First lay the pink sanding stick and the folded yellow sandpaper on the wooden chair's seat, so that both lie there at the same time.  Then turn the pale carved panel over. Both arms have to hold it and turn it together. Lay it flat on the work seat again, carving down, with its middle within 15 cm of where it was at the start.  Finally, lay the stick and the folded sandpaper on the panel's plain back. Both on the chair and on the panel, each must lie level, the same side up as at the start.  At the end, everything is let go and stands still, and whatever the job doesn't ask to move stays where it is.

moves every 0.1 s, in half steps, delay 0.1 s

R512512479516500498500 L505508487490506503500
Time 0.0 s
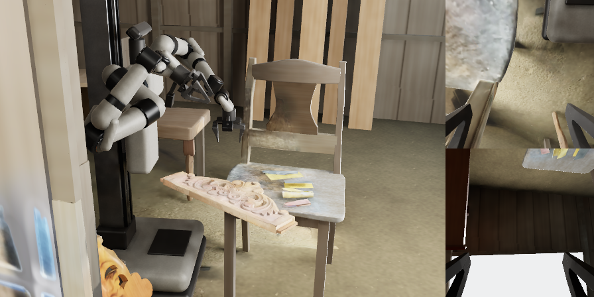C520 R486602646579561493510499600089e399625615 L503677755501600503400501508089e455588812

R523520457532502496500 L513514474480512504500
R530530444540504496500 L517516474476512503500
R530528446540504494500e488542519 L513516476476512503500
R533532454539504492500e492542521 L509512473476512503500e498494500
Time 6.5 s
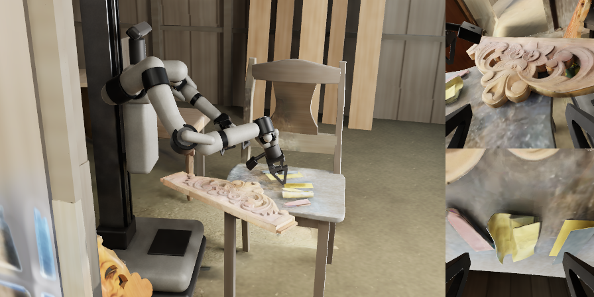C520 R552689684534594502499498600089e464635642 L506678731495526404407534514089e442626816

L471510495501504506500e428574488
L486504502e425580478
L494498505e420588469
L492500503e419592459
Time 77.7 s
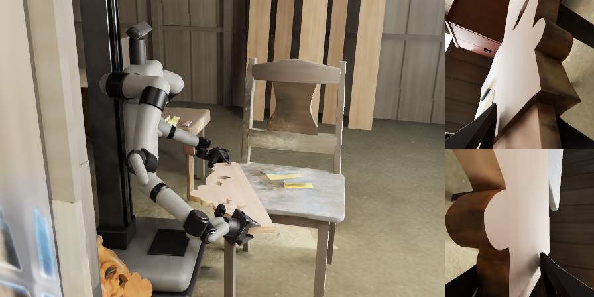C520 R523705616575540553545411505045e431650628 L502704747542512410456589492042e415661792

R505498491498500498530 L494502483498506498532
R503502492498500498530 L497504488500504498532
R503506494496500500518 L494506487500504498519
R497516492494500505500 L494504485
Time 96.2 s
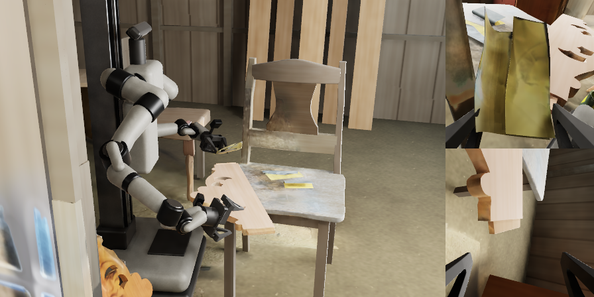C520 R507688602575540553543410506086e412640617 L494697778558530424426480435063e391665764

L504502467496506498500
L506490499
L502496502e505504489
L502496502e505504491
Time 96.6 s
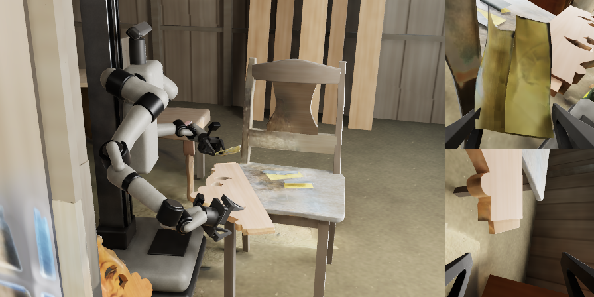C520 R507688602575540553543410506086e412640617 L494697773556528422425479438063e390665764

L502496502
hold
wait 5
L491494493
L482488486
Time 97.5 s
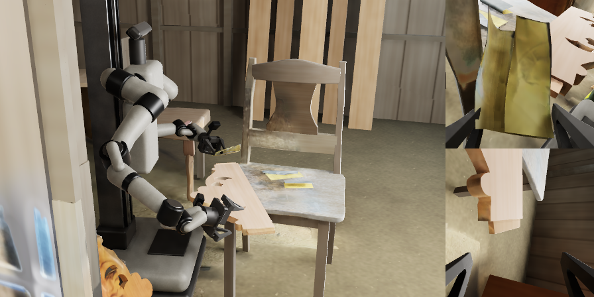C520 R507688602575540553543410506086e412640617 L495696773556528422424480438063e390665763

L486482461498506500500
L491484443494508503500
L510480428492514499500
L518482431490518497500e507500527
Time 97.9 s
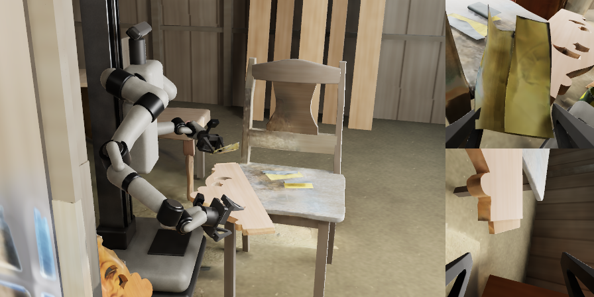C520 R507688602575540553543410506086e412640617 L494691763551526418420481444063e389664763

L525488437492520499500e515502541
L529488434494522499500
L527494433494520499500
L525500435496516500500
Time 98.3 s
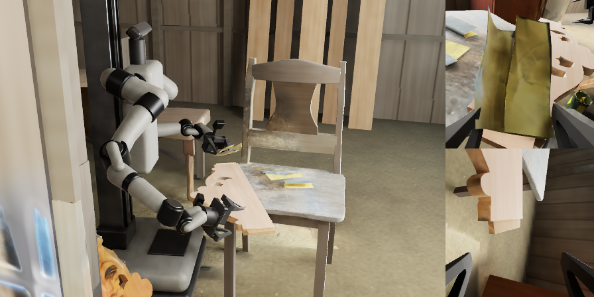C520 R507688602575540553543410506086e412640617 L499688750540520410412481457063e392665768

L523504433496516502500e527502539
L523506433498516504500e529500545
L525508435503514506500
L529510434504512504500
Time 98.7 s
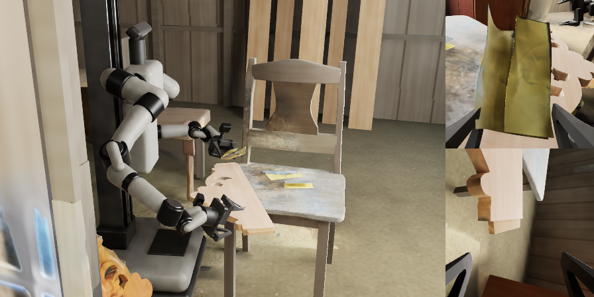C520 R507688602575540553543410506086e412640617 L504688736530520407408480467063e399666773

L527508437504512504500
L527508439506510503500
L529508436510508503500
L529508436510508503500e553500522
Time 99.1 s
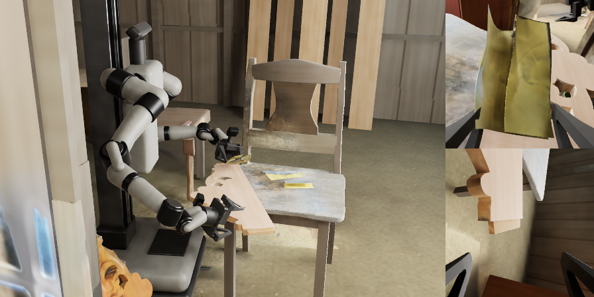C520 R507688602575540553543410506086e412640617 L509689723522524406406482473063e408667776

L527508437510508503500e555498522
L525510437514508502500
L521508433514506502500
L521506435516506500500
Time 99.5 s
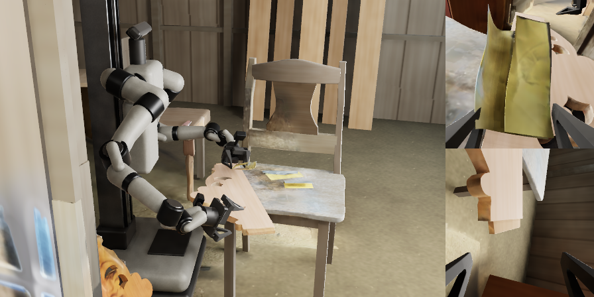C520 R507688602575540553543410506086e412640617 L514689709517532407404484477063e418668778

L517506434518504500500
L517504434518504500500
L510502432518504498500
L510502432522502498500
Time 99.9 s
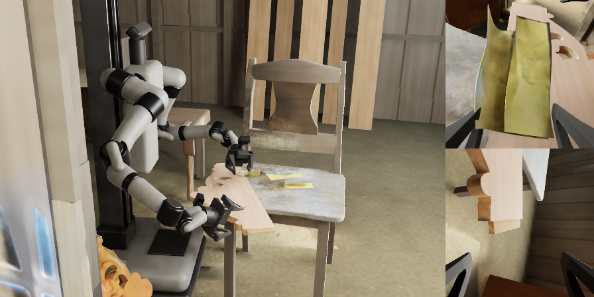C520 R507688602575540553543410506086e412640617 L517690696514544411403488479063e428667777

L502500429522502496500
L500498432523500493500
L500502462514500496500e538490496
L496502466514500496500e532490496
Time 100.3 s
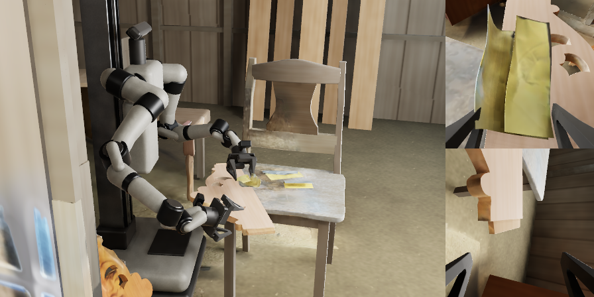C520 R507688602575540553543410506086e412640617 L517688682514554417402495480063e437666774

L496510468519498494500
L483506456516502496500
L495504476510498497500
L500512486508498499500
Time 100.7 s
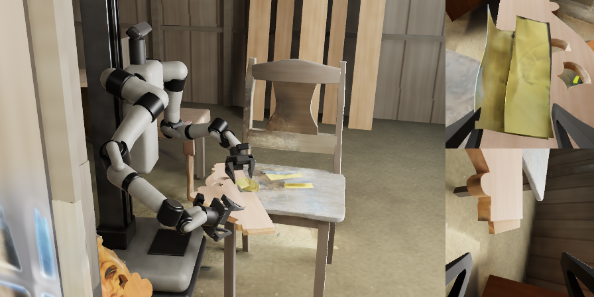C520 R507688602575540553543410506086e412640617 L516689677517561423402501479063e442665772

L494522485508498501500
L492524485506498501500
L492518487
L495516491504500500500
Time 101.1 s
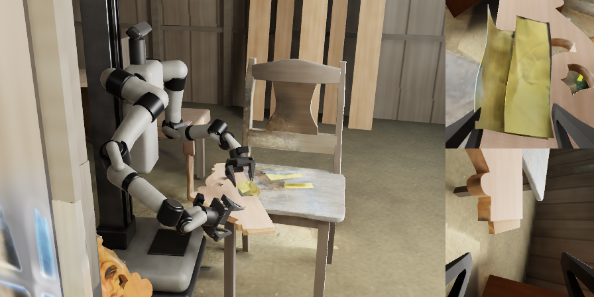C520 R507688602575540553543410506086e412640617 L516691674518564425402502478063e444665770

L493514489
L495514489504498502500
L495514491
L493514489504500502500
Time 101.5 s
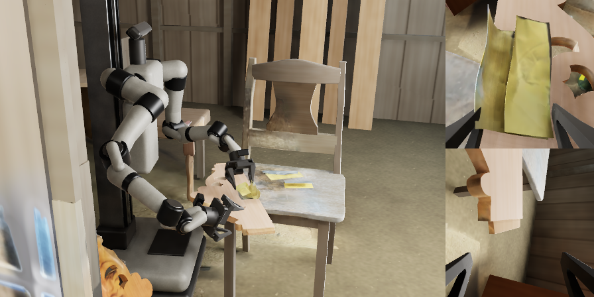C520 R507688602575540553543410506086e412640617 L516693672519564426403503478063e444665769

L493514495
L494508497
L496508500
L496508500
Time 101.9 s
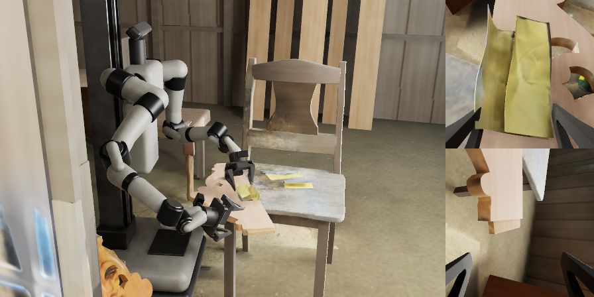C520 R507688602575540553543410506086e412640617 L516694672519565427402503478063e444665768

L496508500
L496508500
L494506499
L496504498
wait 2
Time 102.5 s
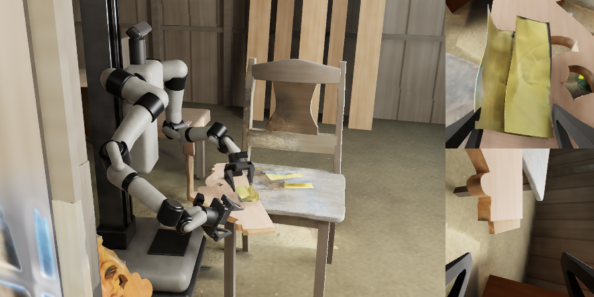C520 R507688602575540553543410506086e412640617 L515694672518566427402503478063e444665768

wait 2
L500506498
L500512496
L498512496
L498508496
L497508494
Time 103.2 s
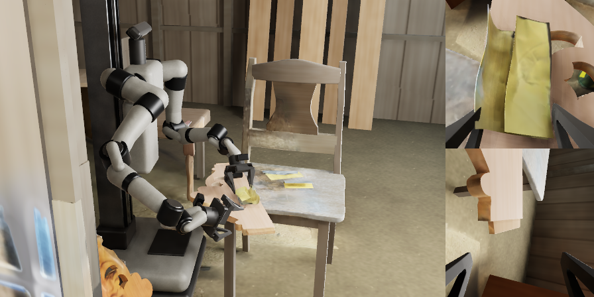C520 R507688602575540553543410506086e412640617 L515696672519567428403503477063e444665767

L499508494
L500506496
L500504496
L500504498498500500525
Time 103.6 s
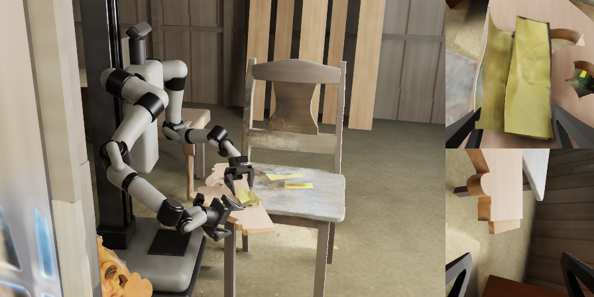C520 R507688602575540553543410506086e412640617 L515698671518567428403503478063e444665767

L500502498498500500525
L500500498498500500517
hold
hold
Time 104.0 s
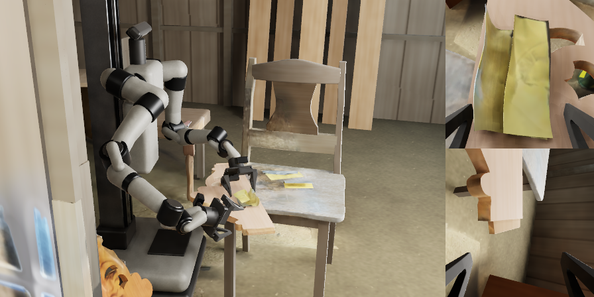C520 R507688602575540553543410506086e412640617 L515699671518567428403502477086e444665767

hold
hold
hold
hold
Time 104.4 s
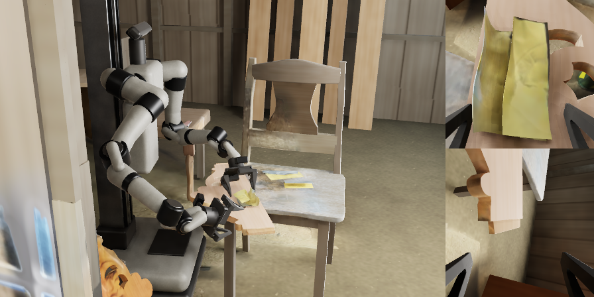C520 R507688602575540553543410506086e412640617 L515698671519566427403502477086e443665767

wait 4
L499494508
L498486514
L494480521
L491480527
L488484534
L486484538
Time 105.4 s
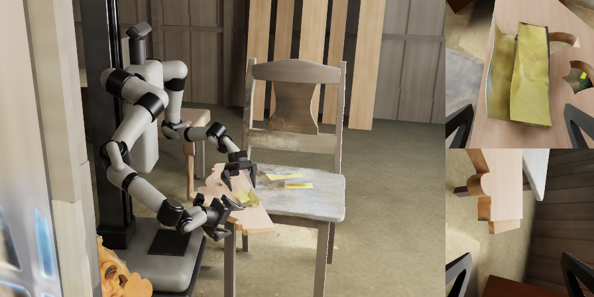C520 R507688602575540553543410506086e412640617 L515693675520565427403504477086e441665772

L484470558488506503500
L485456578474508503500
L483478582468506504500
L467506566465506510500
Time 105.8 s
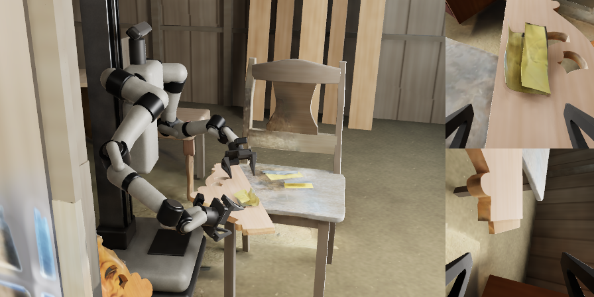C520 R507688602575540553543410506086e412640617 L515684689518552417402501479086e433665780

L463522567469502512500
L467518566475498509500e428496526
L469516562477498507500e440492523
L471512562482496502500
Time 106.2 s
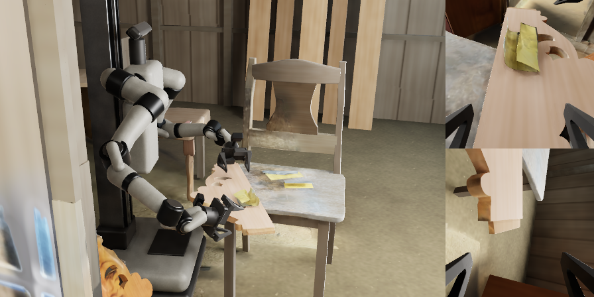C520 R507688602575540553543410506086e412640617 L510687703517535408403492478086e418665784

L469514566484494502500
L467512560484494502500
L471510562488494501500
L473510563492492501500e455484513
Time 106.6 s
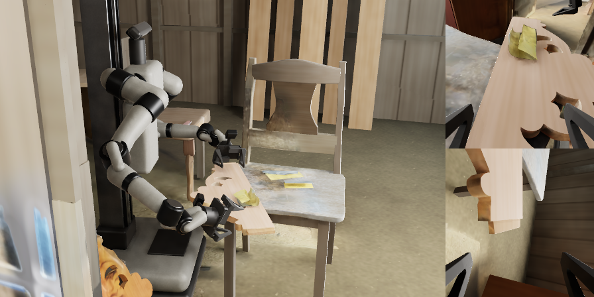C520 R507688602575540553543410506086e412640617 L506688717523525406404490473086e407663785

L477508561492492501500e459482515
L477510561494492501500
L481510567498490498500
L481508563498490498500
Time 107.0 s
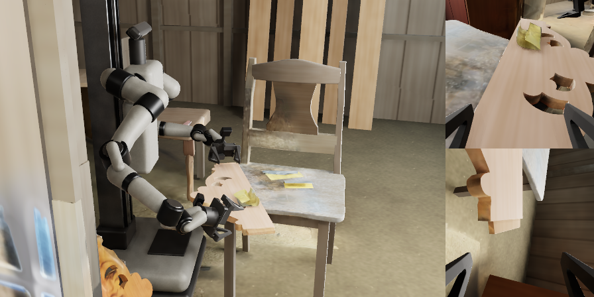C520 R507688602575540553543410506086e412640617 L503689731531522408406491466086e399661786

L485508562498488500496
L489508566500486500500
L492506567500486500500
L493508565500486500500
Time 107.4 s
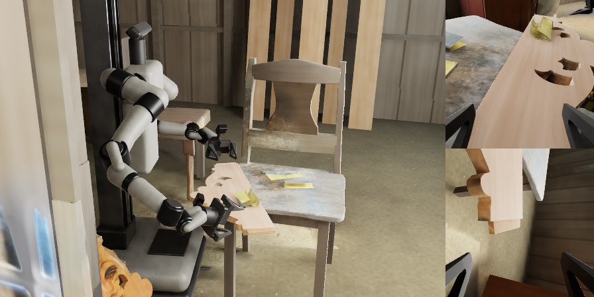C520 R507688602575540553543410506086e412640617 L502691746541522411410492457083e393659784

L495510567502486502500
L497510567502486502500
L501508566502486502494
L503510566502484502494
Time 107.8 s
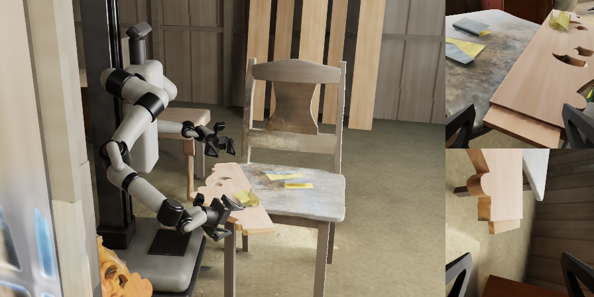C520 R507688602575540553543410506086e412640617 L502693760550524417416493447080e390659782

L503508566502484502495e501514472
L503510566502484502495e504518465
L506510568502482504500
L510508569502482504500
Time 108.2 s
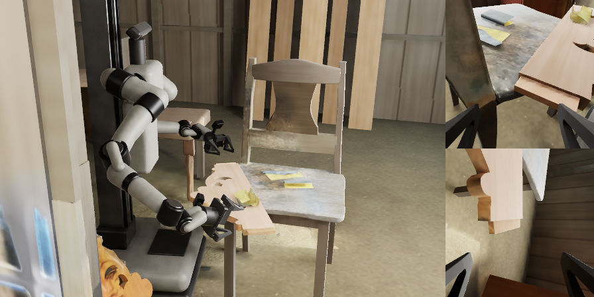C520 R507688602575540553543410506086e412640617 L502695775560527425423494437072e390660778

L508508568502482504500
L504510570502480504500e519518470
L505506564502482504500e522522465
L503508562500482504494
